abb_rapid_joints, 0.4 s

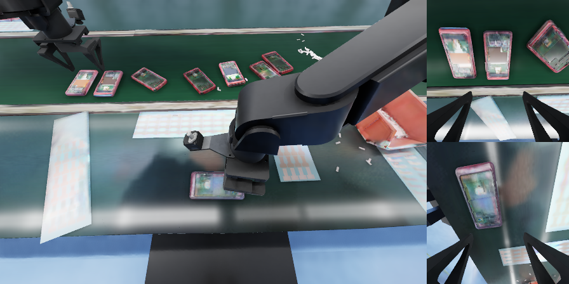R joints -92 16 111 -134 -90 -36 69, 343 -29 61, -1 0 -100, 99 -14 -1, 86. L joints 98 -50 -113 72 106 19 -75, 635 390 93, 0 0 -100, 0 -100 0, 85. Torso joints 170. Base. Camera 220 27 385, 50 0 -87, 0 -100 0
T_ROB_R: MoveAbsJ [-92.3,16.0,111.2,-134.2,-89.6,-35.7,69.5], vmax, fine, tool0;
T_ROB_R: g_MoveTo 85.7;
T_ROB_L: MoveAbsJ [98.3,-49.9,-113.2,72.1,105.8,19.1,-74.7], vmax, fine, tool0;
T_ROB_L: g_MoveTo 85.3;
Set_torso [170.4];
Set_base [0.0,0.0,0.0];

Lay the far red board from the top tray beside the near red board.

T_ROB_R: MoveAbsJ [-95.6,27.6,111.5,-135.3,-91.2,-31.2,69.2], vmax, fine, tool0;
T_ROB_R: g_MoveTo 85.6;
T_ROB_L: g_MoveTo 86.1;
